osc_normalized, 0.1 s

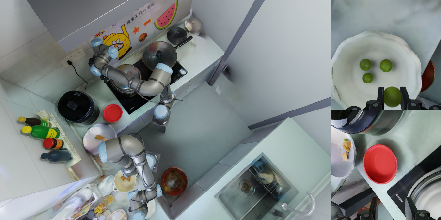R 483 -332 349, -6 47 -88, 11 -87 -47, 40. L -58 537 113, 0 1 -100, -23 -97 -1, 23. Camera -124 130 1582, 6 -26 -96, -97 -24 0

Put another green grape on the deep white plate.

[0.000, 0.000, 0.000, 0.000, 0.000, 0.000, 0.08, 0.008, 0.000, 0.005, 0.001, -0.001, -0.005, 0.47]
